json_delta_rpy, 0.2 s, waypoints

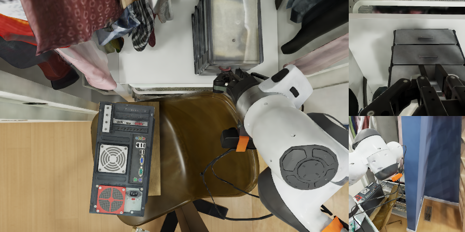R 551 182 123, 47 20 -86, -40 92 -1, 21. Camera 372 317 731, 5 -7 -100, 37 -93 8

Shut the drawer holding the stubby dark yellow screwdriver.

{"arm": {"position": {"x": -0.3, "y": 2.2, "z": -5.5}, "rotation": {"roll": 0.4, "pitch": 1.2, "yaw": -0.1}, "grip": 0.22}}
